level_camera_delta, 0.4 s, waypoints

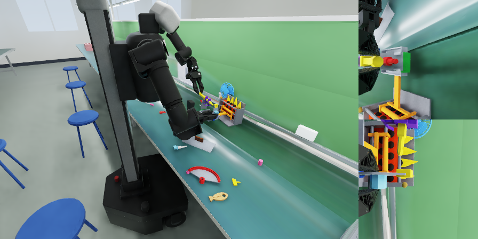R 245 534 969, 92 0 40, 40 -1 -92, 25. L 157 470 1179, 25 76 -60, 92 0 39, 18. Camera 647, 0 51 86, 100 0 0

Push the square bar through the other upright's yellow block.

R500500500500500500488 L505506483492497496485
